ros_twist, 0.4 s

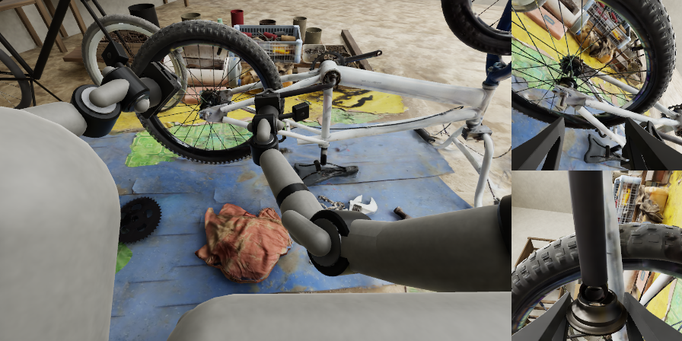R 744 19 405, 100 -8 -1, -2 -12 -99, 43. L 619 262 511, 93 -17 -33, 10 -74 66, 50. Base. Camera 63 58 794, 70 1 -72, 0 -100 -1

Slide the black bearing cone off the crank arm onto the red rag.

right_twist: {linear: {x: -0.004, y: 0.045, z: 0.008}, angular: {x: 0.01, y: -0.01, z: 0.03}}
right_gripper: {position: 0.037}
left_twist: {linear: {x: -0.003, y: -0.002, z: -0.005}, angular: {x: 0.00, y: 0.01, z: -0.01}}
left_gripper: {position: 0.050}
cmd_vel: {linear: {x: 0.000, y: 0.000}, angular: {z: 0.006}}
